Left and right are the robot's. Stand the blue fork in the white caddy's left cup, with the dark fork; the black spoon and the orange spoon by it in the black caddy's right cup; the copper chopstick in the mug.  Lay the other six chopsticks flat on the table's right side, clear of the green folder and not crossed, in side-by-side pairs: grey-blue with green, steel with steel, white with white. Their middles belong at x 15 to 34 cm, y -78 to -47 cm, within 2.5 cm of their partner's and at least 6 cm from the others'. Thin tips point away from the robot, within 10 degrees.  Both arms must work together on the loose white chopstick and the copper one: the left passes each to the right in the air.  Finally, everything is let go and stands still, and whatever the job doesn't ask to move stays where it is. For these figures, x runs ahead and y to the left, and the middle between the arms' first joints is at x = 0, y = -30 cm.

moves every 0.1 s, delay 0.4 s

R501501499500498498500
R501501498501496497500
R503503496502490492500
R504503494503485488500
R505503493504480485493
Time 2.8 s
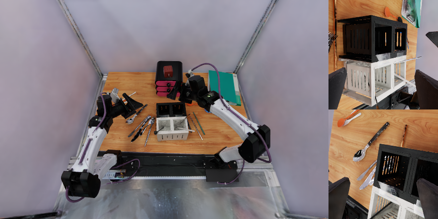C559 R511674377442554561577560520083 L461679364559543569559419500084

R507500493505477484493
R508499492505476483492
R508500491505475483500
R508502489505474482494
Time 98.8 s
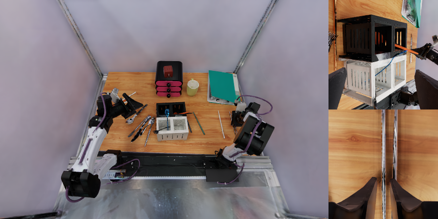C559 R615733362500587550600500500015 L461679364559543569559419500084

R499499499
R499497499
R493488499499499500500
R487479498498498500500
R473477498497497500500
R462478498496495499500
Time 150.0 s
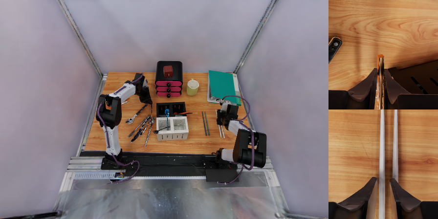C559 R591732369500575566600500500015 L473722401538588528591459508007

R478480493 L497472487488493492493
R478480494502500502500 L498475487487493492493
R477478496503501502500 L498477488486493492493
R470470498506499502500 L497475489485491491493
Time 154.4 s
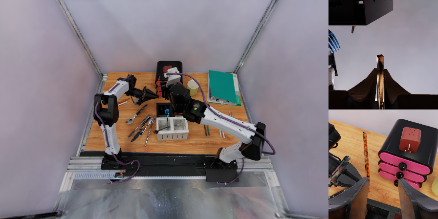C559 R499645378466511594594496534036 L487691389590541488515496599007

R495490519503500503500 L503477493500500495493
R496492518503500502500 L503477492500501496493
R496495514 L503479493500501496493
R495495511 L502485495
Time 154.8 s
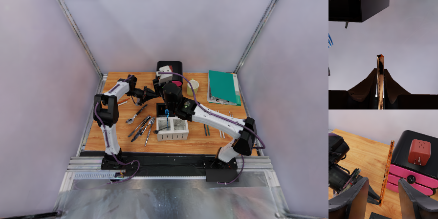C559 R491644382466506594594495535036 L488690390592539489512500599007

R496495510 L501494498
R497494510
R497494511
R497495510
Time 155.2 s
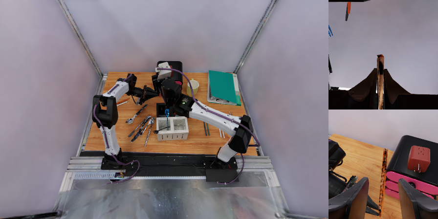C559 R490643387467504594594496533036 L489685389593536490512497599007

R498495507
R499496504
R500495503 L500501502
R500495503 L500501502
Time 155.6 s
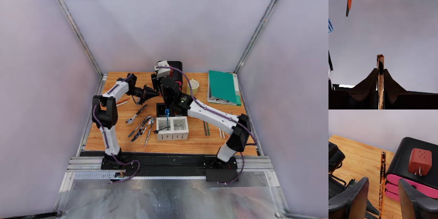C559 R489643390467504594594496534036 L489684388593534489512498599007

R500495503 L500501502
R500495502 L500503501
R500497502 L500503501
R499498501 L500504500
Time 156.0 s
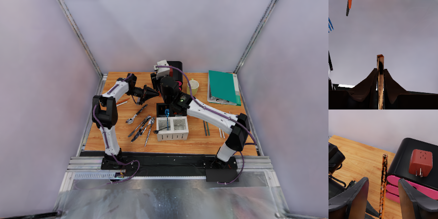C559 R489643391466504594594496534036 L489683388593534489512499599007

L500504500
L500503500
L500503500
L500503501
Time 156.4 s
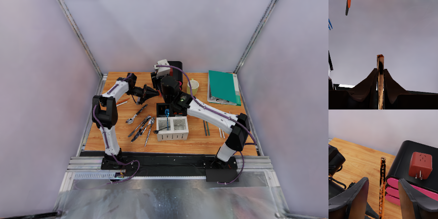C559 R489642391466502594594496534036 L489683388593534489512498599007

L500503500
L500503500
L500503500
L500503500
L500503500
L500503500
L500503500
L500503501
L500503500
L500502500
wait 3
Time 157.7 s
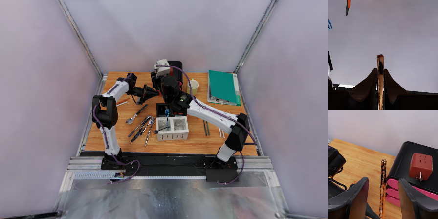C559 R488642391466502594594497534036 L489683388593534489512498599007

R500501499499500500463
R500501499499500500463
R500501500499500500476
hold
hold
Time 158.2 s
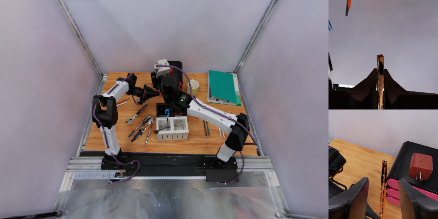C559 R488642391466502594594497534030 L489683388593534489512499599007

hold
hold
hold
hold
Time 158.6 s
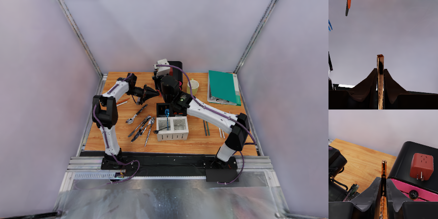C559 R488641391466502594594497535004 L489683388593534489512499599007

hold
L499500500501500500523
L500500500501500500523
L500500500501500500521
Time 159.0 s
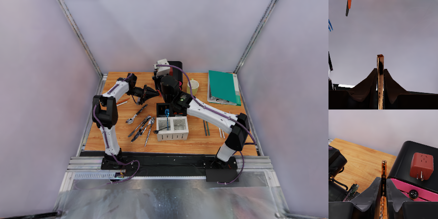C559 R488642391466503594594497535004 L489684388593534489513499599007

hold
R500498500
R500498500
R500498500
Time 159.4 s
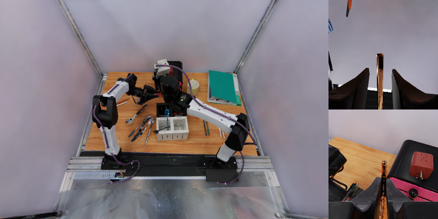C559 R488642391466503594594497535004 L489684388593535489513499599028

R500498500 L498498501
R500498500 L497498501
R502498501 L485496502
R503498503 L473494503502500500500
R514498513500499500496 L463492504505501503500
R524498523499498500496 L459493504508502505500
R523498521 L469496500507503505500
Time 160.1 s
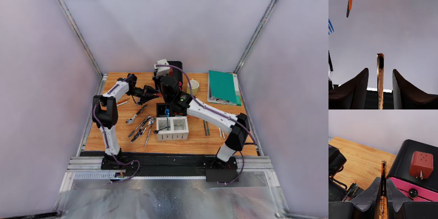C559 R488642391466504594594497535004 L489684388593535488513499599029

R525498521498496500496 L479499493508505506500
R523498518497494500496 L485501491509506506500
R527497521496493499496 L486501493511506507500
R524494517497494500496 L486499497510504506500
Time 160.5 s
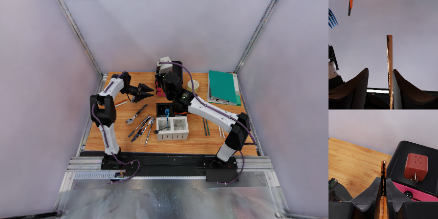C559 R493642397467504594594497533004 L480682390592538491513492599029

R523491516497494501496 L485498498511504507500
R520493516497492501496 L485497497512504507500
R523495521496492500496 L484495496515504508500
R521498519497494500496 L486494497513503506500
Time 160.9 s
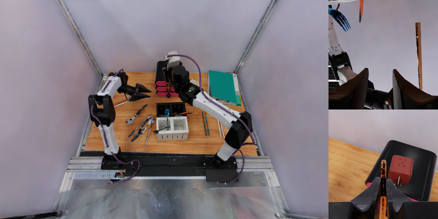C559 R502644406467508594594496534004 L476682387589544490519484597029

R518503520496493499496 L485491496514503507500
R516508520495492499496 L485488495516504507500
R520508525494492498496 L483486494518504508500
R520506521495494498496 L485486495515504506500
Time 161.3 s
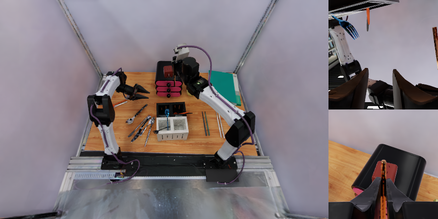C559 R512641414464508593593497536004 L473684387586550490524477594029

R519506520495493498496 L484486495516504507500
R517507519495492498496 L484488495516504507500
R521508525495492499496 L483488495518504508500
R519509520496494499496 L485487496515503507500
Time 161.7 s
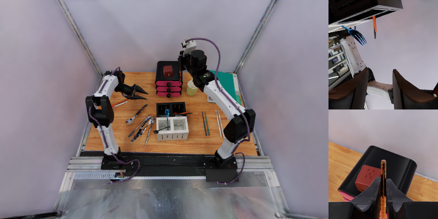C559 R519641421461511592592498539004 L471685386583556492529470591029

R517516518495494499496 L485488495516504507500
R514521516495493498496 L485491496516504507500
R515519519496492499496 L484493496517504508500
R516518518496494499496 L485492497515503507500
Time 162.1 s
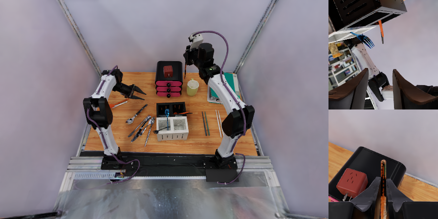C559 R529641431459514590591499542004 L467684384578562496536460585029

R513517514497494499496 L484493496516504507500
R507513509497494499496 L484494497516504507500
R504510506498494499496 L484495497516504507500
R504508506499496500496 L485494498515503507500
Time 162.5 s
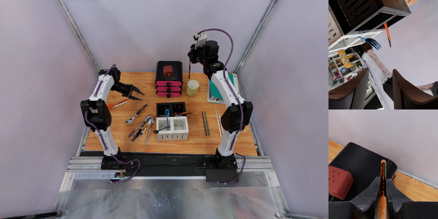C559 R536647438456518588590500544004 L465682383574567500542454578029

R502507503499497500496 L488494500513502505500
R500505502 L487494500513502506500
R498503501 L486495499514503506500
R498502500 L485495499515503507500
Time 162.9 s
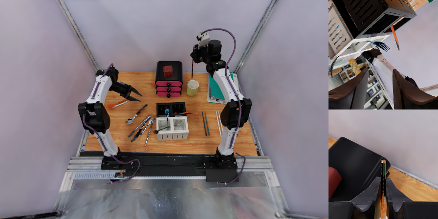C559 R540651443454521586588500547004 L462682381570571504548448571029

L485494499515503507500
L486494500515503507500
L487494501514503506500
L489496502511502505500
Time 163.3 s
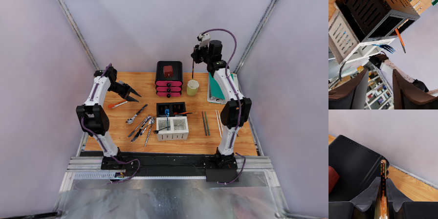C559 R541653443453522586588500548004 L460682380567573508552445565029

L491496502508501503500
L492496503507500502500
L493495503506500502500
L494495503506500502500
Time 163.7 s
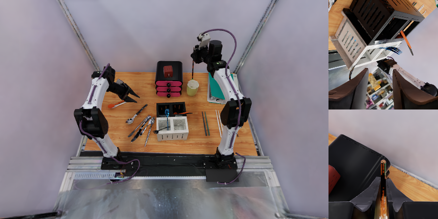C559 R541653443452522585587501549004 L457681379564576513557442558029

L494494503506499501500
L495494502505499501500
L496495502503499501500
L499499501
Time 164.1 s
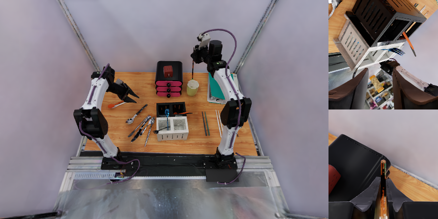C559 R540653443452522585587501549004 L457682379563576514558441556029

hold
hold
hold
hold
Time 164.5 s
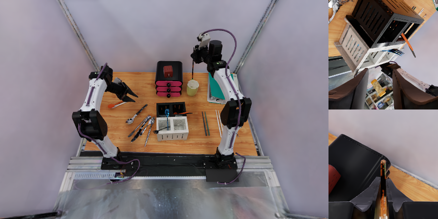C559 R540653443452522585587501549004 L455680379562576518559439554029

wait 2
R501504501
R501508501
R502517500
R503529500
R504538498
R504533497
R503526497
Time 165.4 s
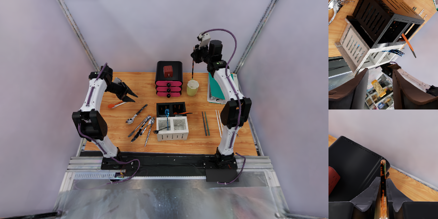C559 R541652444452520585587500549004 L455680379562576518559440554029

R502521496504499500496
R502523497504499501496
R501524497504499501496
R501514497505499501496
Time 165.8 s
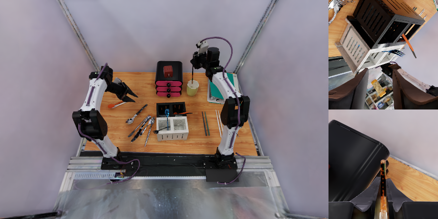C559 R542665444453525584587502549004 L455680380562577518559440554029

R500514497504499501496
R499515498504499501496
R500519497
R500517497
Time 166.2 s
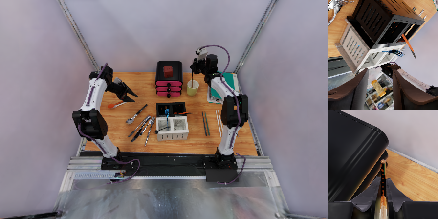C559 R543677444453525584587502549004 L455680380562576518559440554029

R500517496
R500516495
R501518493
R501518493
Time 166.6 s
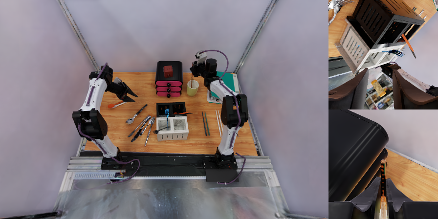C559 R543682444452522585587500549004 L455680380562576518559440554029

R501516493
R500512494
R500512494
R500513493
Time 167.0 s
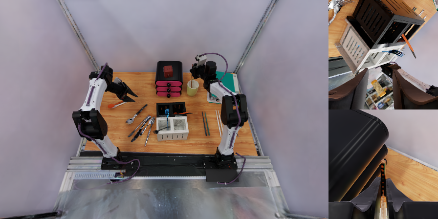C559 R543685443452521585587500549004 L455680380562576518559440554029

R500513493
R500511494
R500507495
R500506496
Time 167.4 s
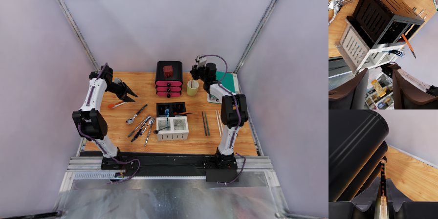C559 R543687443452520585587500549004 L455680380562576518559440554029

R500507495
R500507495
R500507495
R500503497
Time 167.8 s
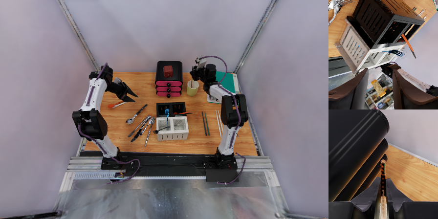C559 R543688442452520585587500549004 L455680380562577518559440554029

hold
R500498499
R500497499
R500497499
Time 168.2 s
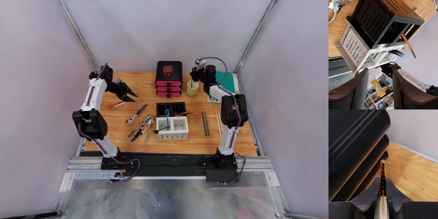C559 R544690441452522585587501549004 L455680380562577518559440554029

R500497499
R500497500
R500497500
R500497500
R500497500
R500497499
R500497500
R500498500
R500497500
R500498500
R500498500
R500498500
R500498500
R500498500
R500498500500500500518
R500498500500500500518
R500498500500500500516
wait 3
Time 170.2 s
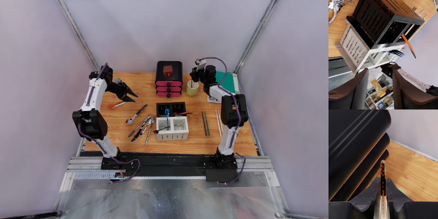C559 R543691441452522585587501549012 L455680380562577518559440554029

hold
R500499500
R501498499
R506490490
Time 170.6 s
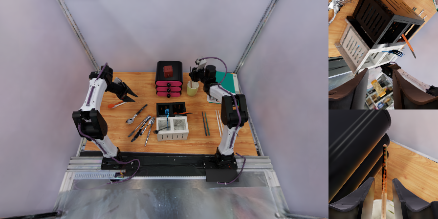C559 R544690441452522585587501549021 L455680380562577518559440554029

R510482481
R518469468
R522462459
R522461457
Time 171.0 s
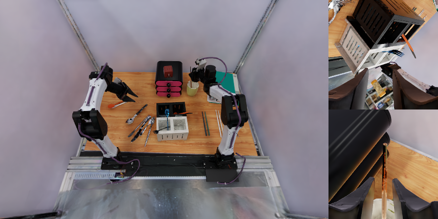C559 R544690441452522585587501549021 L455680380562577518559440554029

R519464459497498499500
R513482468495498498500
R508499476492498498500
R503514488492498499500
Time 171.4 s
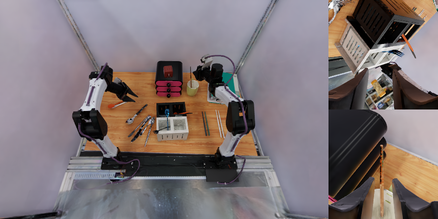C559 R550676433453518586588500548021 L455680380562577518559440554029

R500519495492498499500
R499517499494499499500
R499514500496499499500
R499511502
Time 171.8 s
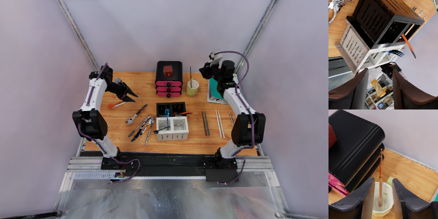C559 R555663423453516586588499548021 L455680380562577518559440554029

R499510502
R499509502
R499509502
R500509502
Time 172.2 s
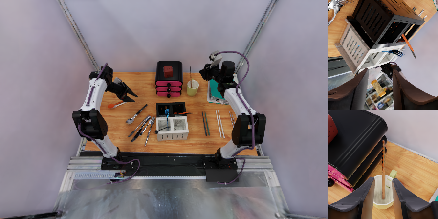C559 R555665421452520585587501549021 L455680380562577518559440554029

R500509502
R500508502
R500506502
R500503501
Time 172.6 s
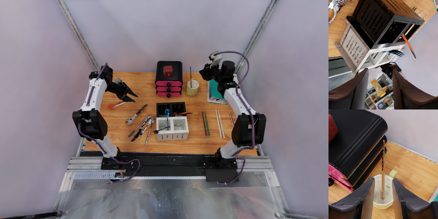C559 R555665421452520585587500549021 L455680380562577518559440554029

hold
hold
hold
hold
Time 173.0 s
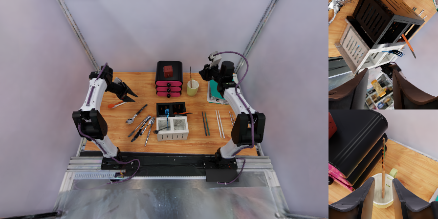C559 R555667422452522585587500550021 L455680380562577518559440554029

hold
hold
hold
hold
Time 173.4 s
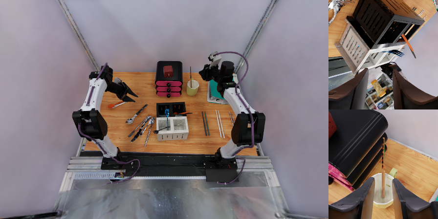C559 R555667422452522585587501550021 L455680380562577518559440554029

hold
hold
hold
hold
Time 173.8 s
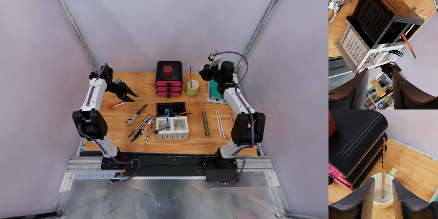C559 R555667422452522585587501550021 L455680380562577518559440554029

hold
hold
hold
hold
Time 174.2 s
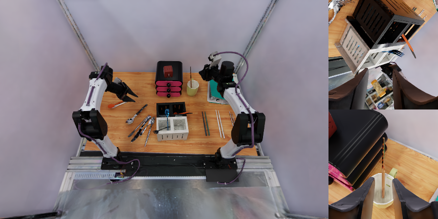C559 R555667422452522585587501550021 L455680380562577518559440554029

done
